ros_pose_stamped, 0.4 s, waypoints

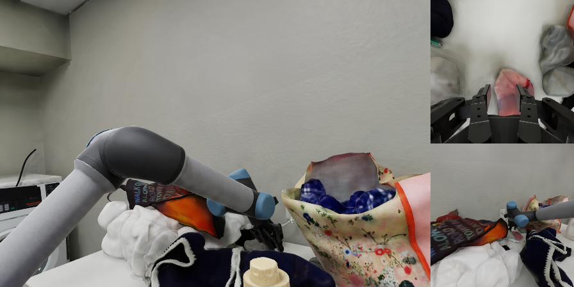R 829 18 55, 27 -30 -91, -10 -95 29, 35. Camera 31 -507 444, 71 71 -1, 70 -71 -6
pose: {position: {x: 0.8288, y: 0.0176, z: 0.0548}, orientation: {x: 0.978, y: -0.031, z: 0.143, w: 0.151}}
gripper: {position: 0.0354}

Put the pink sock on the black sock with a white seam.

pose: {position: {x: 0.8281, y: 0.0171, z: 0.0400}, orientation: {x: 0.978, y: -0.030, z: 0.141, w: 0.151}}
gripper: {position: 0.0352}
